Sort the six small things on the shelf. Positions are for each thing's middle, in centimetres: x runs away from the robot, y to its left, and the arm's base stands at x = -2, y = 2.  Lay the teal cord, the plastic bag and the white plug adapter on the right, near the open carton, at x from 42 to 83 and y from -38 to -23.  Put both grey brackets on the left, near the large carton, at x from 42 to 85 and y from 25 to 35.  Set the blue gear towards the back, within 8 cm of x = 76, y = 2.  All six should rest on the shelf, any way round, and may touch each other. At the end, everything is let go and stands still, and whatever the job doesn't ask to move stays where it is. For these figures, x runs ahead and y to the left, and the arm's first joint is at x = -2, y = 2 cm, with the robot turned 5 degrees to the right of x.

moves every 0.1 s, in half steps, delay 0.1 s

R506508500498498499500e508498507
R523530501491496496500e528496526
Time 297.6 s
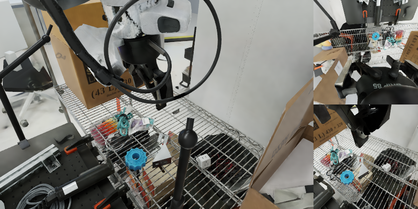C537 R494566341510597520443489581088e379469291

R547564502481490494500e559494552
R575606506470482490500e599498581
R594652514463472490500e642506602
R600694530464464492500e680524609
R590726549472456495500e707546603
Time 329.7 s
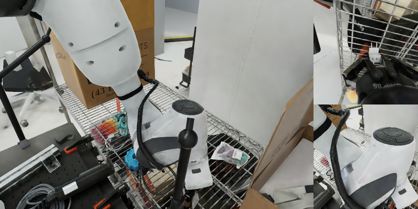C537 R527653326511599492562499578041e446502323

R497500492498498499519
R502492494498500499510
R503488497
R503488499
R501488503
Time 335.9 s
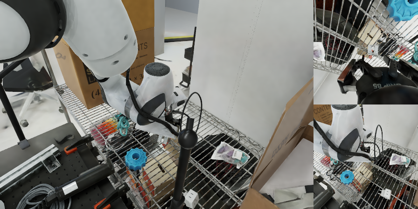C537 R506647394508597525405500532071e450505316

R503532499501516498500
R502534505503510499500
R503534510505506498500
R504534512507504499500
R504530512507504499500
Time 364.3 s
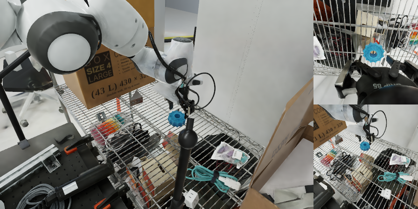C537 R524644422503600502430501572088e448525345

R447418450495500507500
R444436447495498507500
R453462455497498507500
R464480466498498506500
R474494474
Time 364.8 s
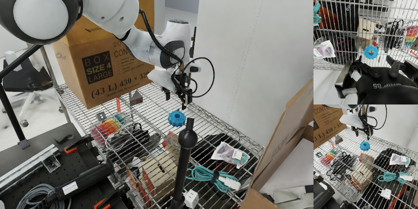C537 R519630418502600501430501572088e444511340

R481500482
R486502488
R490500492
R494500493
R498498495
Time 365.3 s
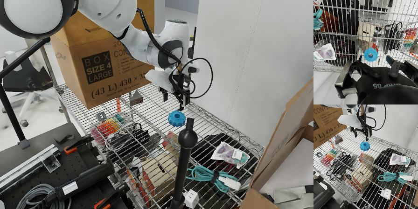C537 R516630416500600500430500572088e443509339

hold
hold
hold
hold
hold
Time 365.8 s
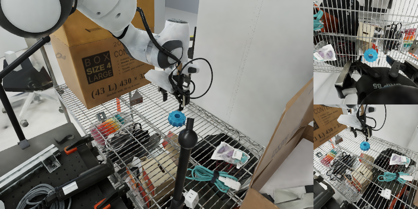C537 R516630415500600500430500572088e443508338

hold
hold
hold
hold
hold
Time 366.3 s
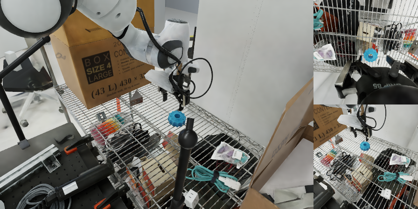C537 R516630415500600501430500571088e443508338

hold
hold
hold
hold
hold
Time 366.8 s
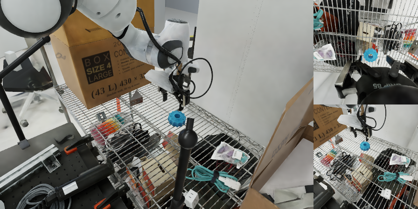C537 R516630415500600501430500571088e443508338

hold
hold
hold
hold
hold
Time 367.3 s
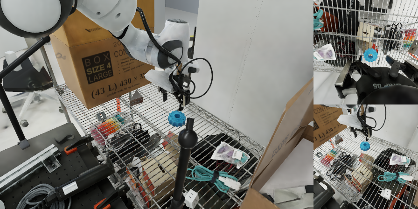C537 R516630415500600501430500571088e443508338

done
